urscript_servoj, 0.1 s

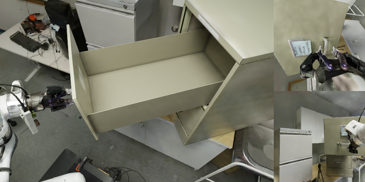R joints 46 -56 11 -144 -66 90 0, 324 70 534, 78 -57 -26, -19 19 -96, 48. Camera 110 -346 1106, 51 30 -81, 50 -87 -1
servoj([0.8086, -0.9715, 0.1913, -2.5209, -1.1449, 1.5682, 0.0058])
rq_move(103)

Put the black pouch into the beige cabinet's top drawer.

servoj([0.8109, -0.9612, 0.2102, -2.5073, -1.1343, 1.5529, 0.0068])
rq_move(104)
